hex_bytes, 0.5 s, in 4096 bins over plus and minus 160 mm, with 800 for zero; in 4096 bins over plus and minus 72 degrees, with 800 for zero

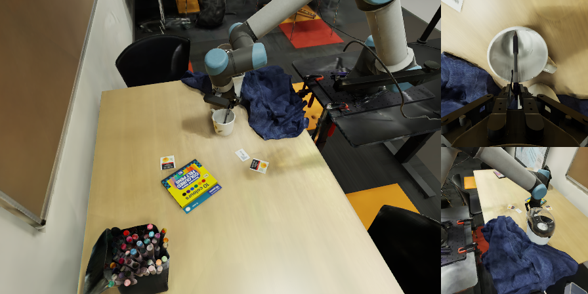R 28 704 798, 17 93 33, -90 1 43, 14. Camera 820, -1 78 63, 100 1 0

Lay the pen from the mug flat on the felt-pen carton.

6067F8312800800800FEF
